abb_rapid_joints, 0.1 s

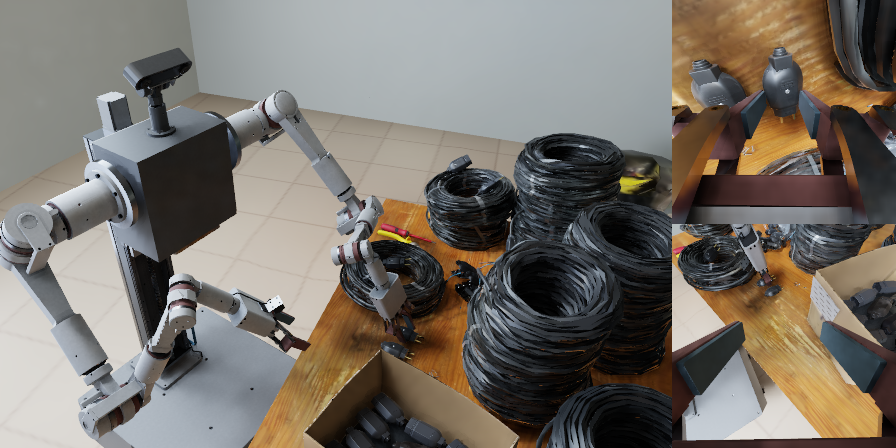R joints 138 -85 -98 -105 51 113 -20, 529 -85 233, 33 62 -71, 88 -47 0, 77. L joints -129 -82 154 -94 -18 111 121, 624 241 30, 26 27 -93, 0 96 28, 38. Torso joints 515. Base. Camera 1116 -758 1133, -49 67 -56, 81 59 0
T_ROB_R: MoveAbsJ [138.5,-85.1,-97.6,-105.3,51.0,112.8,-20.3], vmax, fine, tool0;
T_ROB_R: g_MoveTo 77.4;
T_ROB_L: MoveAbsJ [-129.2,-81.8,154.1,-93.7,-17.8,110.9,121.4], vmax, fine, tool0;
T_ROB_L: g_MoveTo 38.3;
Set_torso [515.0];
Set_base [0.0,0.0,0.0];

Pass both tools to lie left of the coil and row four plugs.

T_ROB_R: g_MoveTo 77.7;
T_ROB_L: g_MoveTo 54.9;
Set_base [-0.1,0.0,0.0];
